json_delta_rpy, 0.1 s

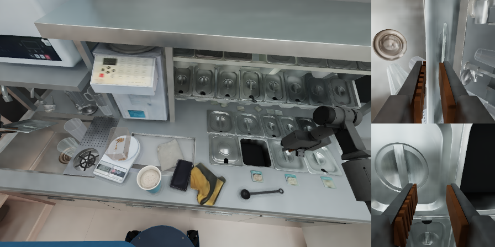R 557 -625 267, 12 4 -99, 8 100 5, 23. L 617 625 323, 55 -7 -83, 82 -12 56, 10. Base. Camera 236 -117 908, 59 -3 -81, -1 -100 3

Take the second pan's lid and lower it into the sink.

{"right": {"position": {"x": 0.8, "y": -14.6, "z": -7.5}, "rotation": {"roll": -1.0, "pitch": -0.1, "yaw": -0.1}, "grip": 0.33}, "left": {"position": {"x": 4.2, "y": 2.6, "z": -25.4}, "rotation": {"roll": 0.0, "pitch": 0.2, "yaw": 0.6}, "grip": 0.00}}
